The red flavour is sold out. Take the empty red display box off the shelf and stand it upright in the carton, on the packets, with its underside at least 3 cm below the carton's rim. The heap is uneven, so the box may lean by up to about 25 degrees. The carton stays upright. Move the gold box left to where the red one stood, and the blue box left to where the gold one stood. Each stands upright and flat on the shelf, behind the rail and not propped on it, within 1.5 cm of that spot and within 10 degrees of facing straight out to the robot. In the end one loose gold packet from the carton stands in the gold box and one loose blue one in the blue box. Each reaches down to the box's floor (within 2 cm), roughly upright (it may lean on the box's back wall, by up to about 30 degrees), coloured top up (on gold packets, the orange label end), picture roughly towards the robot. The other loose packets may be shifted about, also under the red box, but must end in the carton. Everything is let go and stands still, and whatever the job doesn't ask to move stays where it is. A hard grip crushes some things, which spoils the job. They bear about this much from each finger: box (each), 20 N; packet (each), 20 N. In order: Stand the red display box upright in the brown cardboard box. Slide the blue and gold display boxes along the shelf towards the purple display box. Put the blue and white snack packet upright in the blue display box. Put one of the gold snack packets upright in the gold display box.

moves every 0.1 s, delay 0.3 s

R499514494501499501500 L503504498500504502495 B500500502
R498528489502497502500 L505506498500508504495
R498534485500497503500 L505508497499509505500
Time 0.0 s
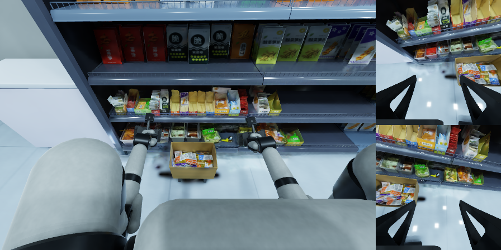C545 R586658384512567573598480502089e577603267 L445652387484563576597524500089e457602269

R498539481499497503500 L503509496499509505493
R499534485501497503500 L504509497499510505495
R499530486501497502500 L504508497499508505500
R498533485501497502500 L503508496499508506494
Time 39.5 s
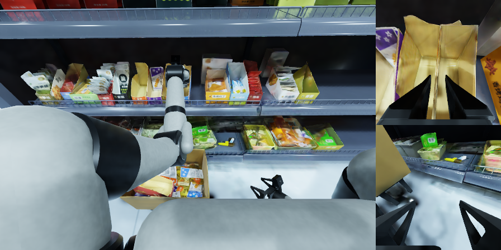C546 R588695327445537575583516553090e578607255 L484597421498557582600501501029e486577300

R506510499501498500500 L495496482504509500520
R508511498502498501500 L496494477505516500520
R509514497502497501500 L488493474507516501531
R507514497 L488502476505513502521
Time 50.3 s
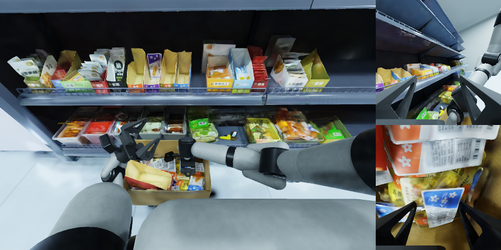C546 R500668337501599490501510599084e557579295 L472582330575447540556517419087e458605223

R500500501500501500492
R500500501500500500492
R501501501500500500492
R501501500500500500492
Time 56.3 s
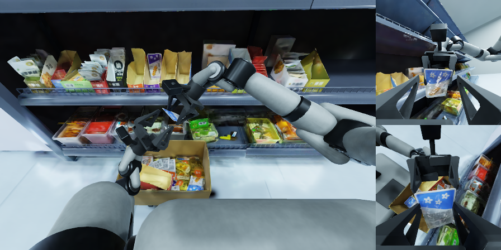C546 R486581339438575475446482582059e589559297 L484574335569442544562515423075e463607225

L501500501500500500495e495500500
L501500500500500500495
L501499500500500500492
L500500500500500501494
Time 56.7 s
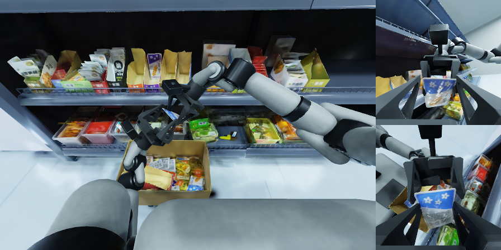C546 R486581339438575475446482582059e589559297 L486571337568441544563516424070e464607227

hold
hold
hold
hold
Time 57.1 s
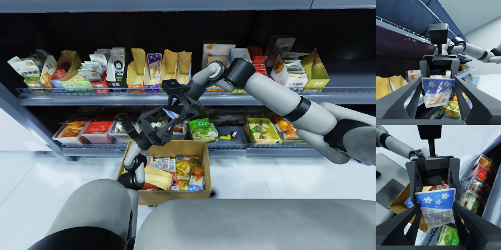C546 R486581339438575475446482582059e589559297 L487571337568442544563516424061e463607227

L500500500500500500495
L500501500500500500495
L500501500500500500494
L500501500500500500495
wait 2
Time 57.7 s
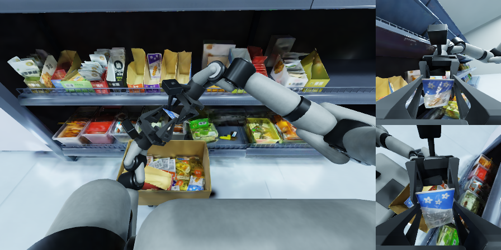C546 R486581339438575475446482582059e589559297 L487571337568442544563517424058e463607227

L500501500500500500506
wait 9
R500501499499500500526
R500501499500500500526
R500501500500500500517 L500502500
L500502500
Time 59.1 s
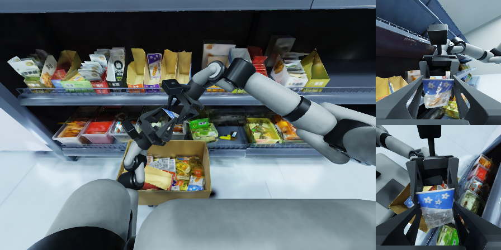C546 R486581339438575475446482582063e589559297 L487571337568441544563517424057e463607227

L500503500
L500502500
hold
R514483507 L486484494
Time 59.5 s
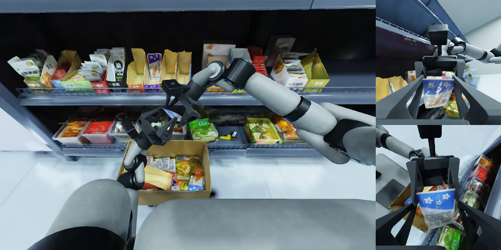C546 R486581339438575475445482582083e589558297 L487570337568441544563517424057e463607227

R528466512 L473467487
R529475512503499497500 L474470500498500502500
R519496502505496495500e514475498 L482487519494501504500
R513509496504495495500e512478497 L482493530493501505500
R510505503503499497500 L488492518497501503500e477495517
R507511504506499496500 L490493519497501503500e477493517
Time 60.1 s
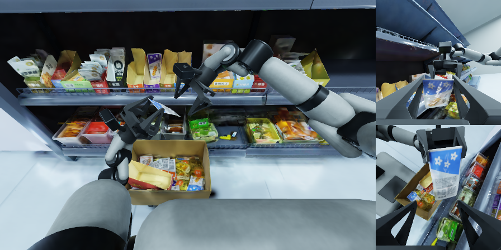C546 R495572343440576476444482581083e593553297 L478560337570444545562517424057e458605227

R503524496508496494500 L486496526494501505500
R504532494509495492500e504492497 L481491533494500506500
R502519497506497496500e503490499 L489491520497501503500
R503517500506497496496 L489494520496501503500
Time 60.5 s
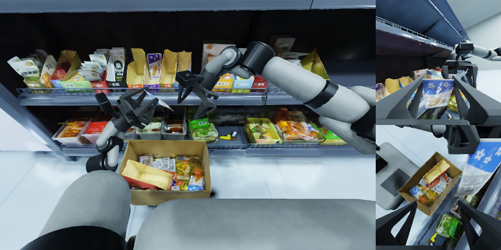C546 R498577341447582477439482577083e596548296 L472558346573451548561515422057e449603235

R505522502509496494500 L485496526494501504500
R504532495509494492500 L481491532494500506500
R502521497505497496500 L489491519498500504500
R501518498506497496500 L489493519497501504500
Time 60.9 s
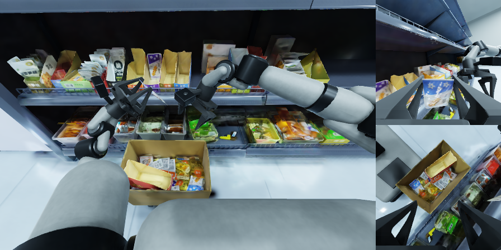C546 R500586339456588481432481571081e597546295 L467555356576459550559512420057e442600244

R502524497508495494500e499496500 L485495525495501504500
R502532492508493493500e498497500 L482491531494501505500
R501518498506496496500 L491491519497502504500
R502516502507497496500 L491494519496502504500
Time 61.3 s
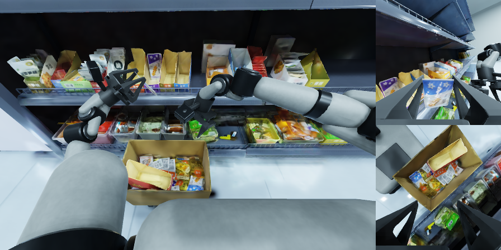C546 R501596337465593486427482566079e596546295 L460553366578467553559511420057e436594253

R501523499509495494500 L487496525494501505500
R501531493508494493500 L482492532494501506500
R498519497505496497500 L490491519497501504500
R499520499507496496495 L508495517496501505500
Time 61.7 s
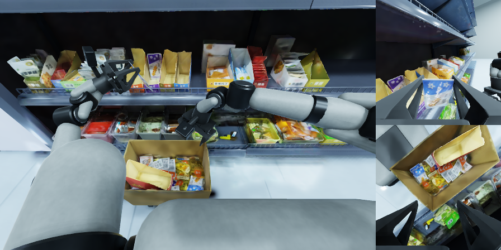C546 R503606335475596492421484559079e596545295 L455550375580475554557509419057e431587262

R501529499510494493495 L522500521493501507500
R499529493508494493500 L522498521494501507500
R497519502506494496500 L523495511497500505500
R496514509506492497500 L530502505497499504500
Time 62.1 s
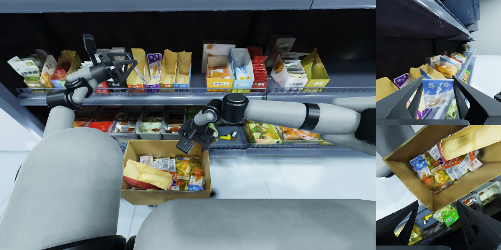C546 R505616333485599500415487551076e594546295 L454548384583484554555507417057e427579270

R497516508506490496500 L539508502496501504500
R496510503504493498500 L524505501498500503500
R495506507502492499500 L524503501498500502500
R495505512502489499500 L531503502498500503500
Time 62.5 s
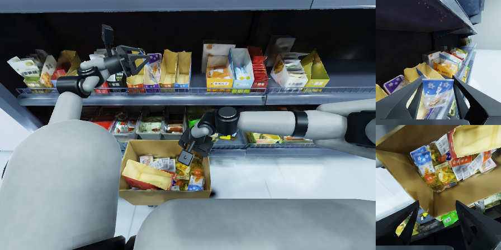C546 R506625333493600506410491542074e591548296 L465547389583493555555506417057e427575275

R495506515503488498500 L540504502497501504500
R494503509503492500500 L525502501
R493501509502493500500 L521501501499500502500
R495502511502492499500 L523503502498499502500
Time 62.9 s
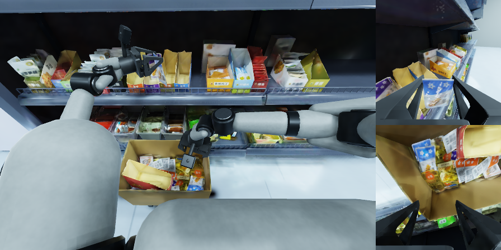C546 R506629335496600507405494530074e588549298 L476549389584499555555505416057e428575276

R495502514502492499500 L528503500498501502500
R494501510502493500500 L522501501499501502500
R494500508502494500500 L516501502
R495500506501495501500 L513501500500500501500
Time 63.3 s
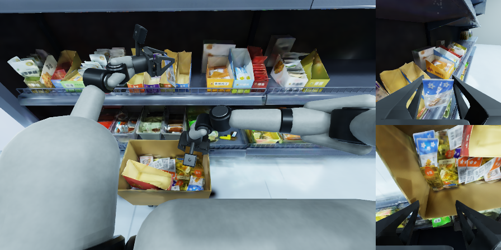C546 R505630338498600508402497520074e585549300 L486549390584503555554505416057e430574279

R495500509501495500500 L508501500
R496501510502494500500 L503502500
R495501510502493500500 L502502500
R494501509502493500500 L502502500
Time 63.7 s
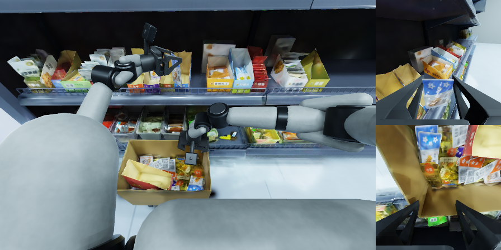C546 R505631340499600509401498513074e583549301 L491549390584505554554505416057e431574281

R494501510502493500500 L501502500
R494501509501493500500 L501502500
R494500507501496500500 L501502500
R495499504 L502502500
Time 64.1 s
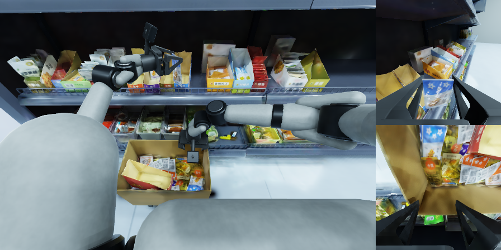C546 R505632343501600510400500504074e581548302 L492549390584505554554505416057e431574281

R495498502
R496499502
R496499502
R496499501
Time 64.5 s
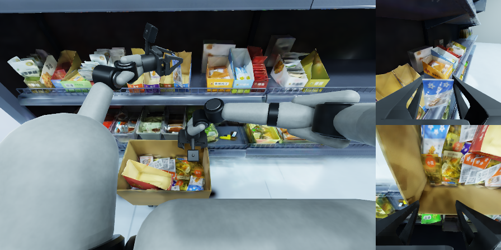C546 R504633345501599510400501500074e579548303 L492550390584505554554505416057e432574281

R497499501
R498500501
hold
hold
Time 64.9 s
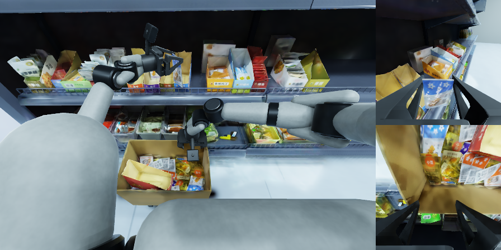C546 R504632345501599510400501499074e578548303 L492549390584505554554505416057e432574281

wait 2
R501508500500500499500 L501501515500502500500
R502515501500500498500 L503501529501503499500
R502513500 L502498522501503499500
R501515497499500498500 L504495521502504498500
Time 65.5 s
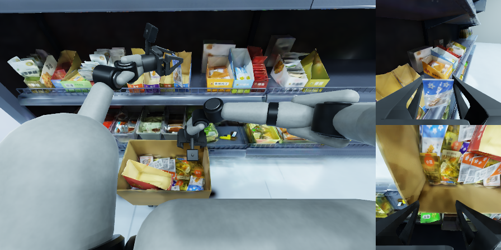C546 R504632346500599511400501499074e578548303 L492550391584506554554505416057e432573282

R502518497499499496500 L505497529502505498500
R501516496499499497500 L503500522
R502516495499499497500 L506499519
R503518497499500497500 L505502527500503499500
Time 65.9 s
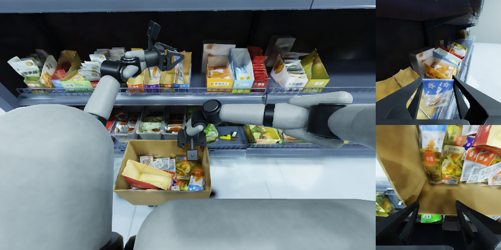C546 R504635348503599513400503500074e576550303 L493550401586504551551505414057e437569290

R504522497499500496500 L504508532498502499500
R503523496499499496500 L507509529498501500500
R502522496499499496500 L507509528498499500500
R501522496499499496500 L507509528497497499500
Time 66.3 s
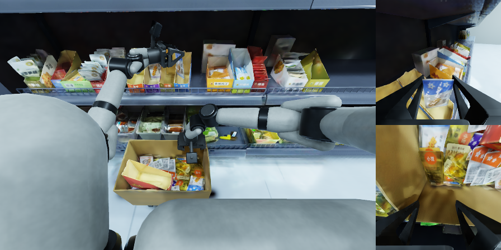C546 R505641348507599513400507500074e573552304 L493552412587504549549504413057e444563298

R502522496499499496500 L506506527497492499500
R502522496499499496500 L506505526496487500500
R501521496499500496500 L504504524496484500500
R501521496499500497500 L502506521496484500500
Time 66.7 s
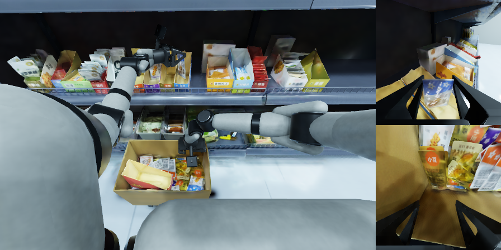C546 R506648348512598513401512499074e569556304 L495558424585507553553500415057e455554306

R501521496499499497500 L499509515495483501500
R502522497499499496500 L500509511495482502500
R501521496499499496500 L501507508497484502500
R499517495 L499510506497486501500
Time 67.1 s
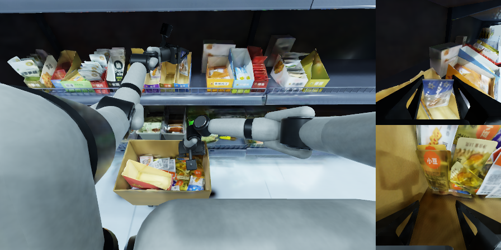C546 R507655349517598513401517499074e565559304 L496559433571511570570497429057e461552309

R499514496499500498500 L500510504496489500500
R501510497 L501507502497494500500
R501509497 L501505502499495500500
R501508498499499499500 L500505503499494500500
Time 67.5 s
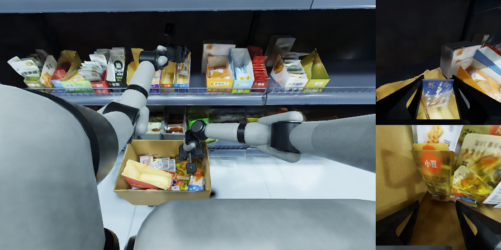C546 R507661349521597513402521499074e560562303 L495560437553517583585497447057e462555308

R501511497499500498500 L502506503498493500500
R500511497 L502507504497492500500
R499510496 L501507503498493500500
R500506497 L501505501499497500500
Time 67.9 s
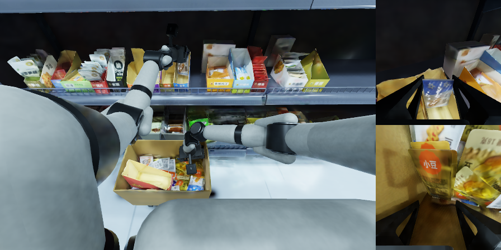C546 R508664349523596513403524499074e558563303 L495561438545519587589496455057e464556309

R501504497 L499505500
R501504497 L497504500
R500504497 L497504500
R501504497 L498505500
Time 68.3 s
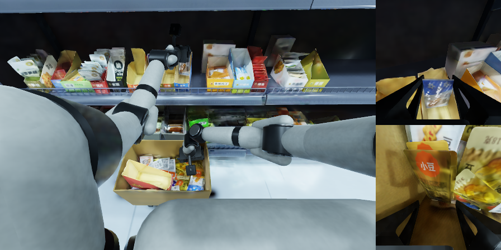C546 R508666349524596513403524499074e556564303 L497561439539520590592496461057e467556309

R500503498 L499504500
L499503500
L499502500
L500502500
L500502500
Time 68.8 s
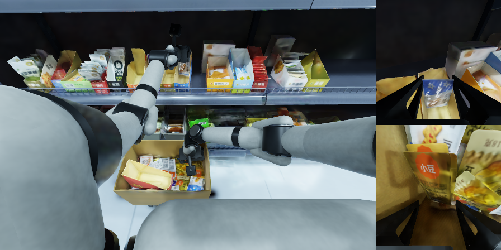C546 R508666348524596512403524499074e556565302 L497561439539520590592496461057e467556309

L499502500
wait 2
R506509500500499498500
R511517501
R509518499
R506514498
R504512499 L500501500500500500514
R503512499500500501500 L500501500500500500506
R501511499499500506500 L500501500500500500509
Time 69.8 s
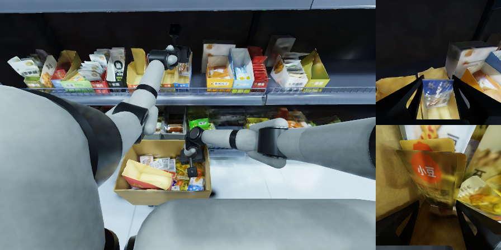C546 R509671349525596513403525497074e554566302 L497562439539520590592496461057e467556309

R499512497499501511500
R502511495498501508500 L497500494
R507509494 L495499487
R507508495 L489499477
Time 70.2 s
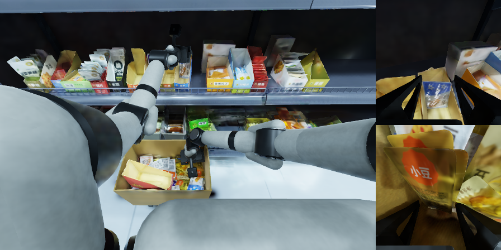C546 R508673350519597513402519497073e552567302 L497562439539520590592496461067e466556309

R508507495 L485501471
R508507495 L482505467498500502505
R508507495 L482508466497500504505
R507507496 L486507470497501504500
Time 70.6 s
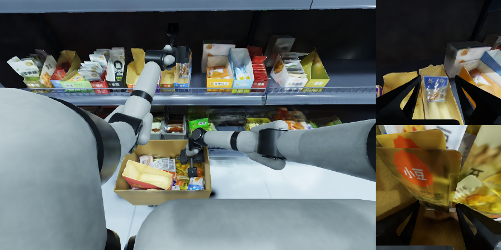C546 R507673350514598513401514497073e554567301 L495559433539520590592495461069e461562305

R507507496 L486506470497501505508
R507507495 L485506468496501506508
R507507495 L483506466496501506505
R507507495 L488505479498500504500
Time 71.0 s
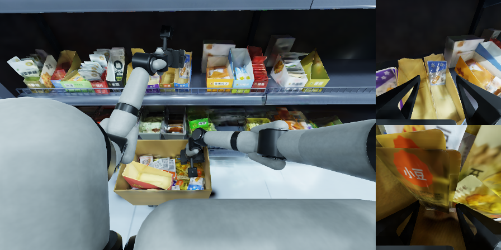C546 R507673350513598513401514497073e554567301 L489560420539524589591498460074e451571298

R507507495 L489506479498500504507
R507507495 L488505472497501504507
R507507495 L485504469497501505500
R507507495 L488505479497500504500
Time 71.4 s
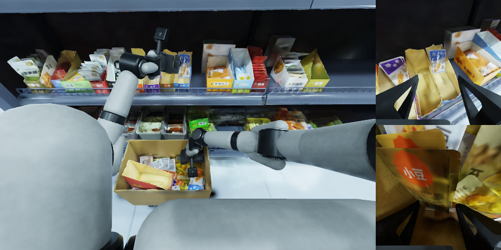C546 R507673350513598513401514497073e554567301 L484561409539530587591503458082e443574291

R507507495499501499495 L496505490
R507507495499501499495 L499502497
R507507495499501499492
R505506495499500499492
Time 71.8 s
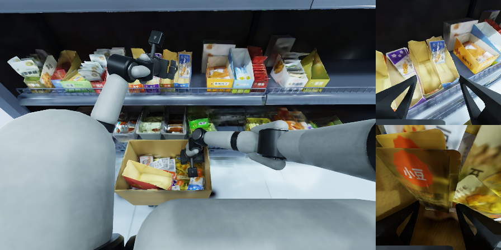C546 R507673350513598513401514497073e554567301 L480562400538536585590506457087e438575286

R505506495499500499493
R503506495
R503506495
R503506495
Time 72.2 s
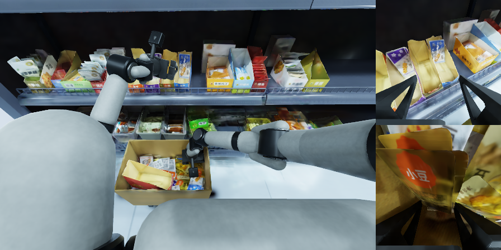C546 R508674350514598513401514497064e554567301 L479562399538536585590506457087e438576286

R503506495499500499495
R503506495499500499506
R503506495
R503506495
R503505495
R504506495
